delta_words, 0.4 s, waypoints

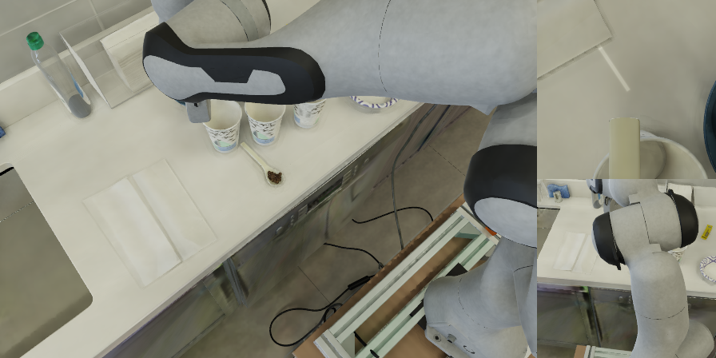R -120 571 469, -2 100 0, -10 0 99, 10. Camera 780, 1 89 45, 100 -1 0

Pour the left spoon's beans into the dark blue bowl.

R left 58 down 29 away 22 tipnear 1 ccw 22 tipleft 3 close 3
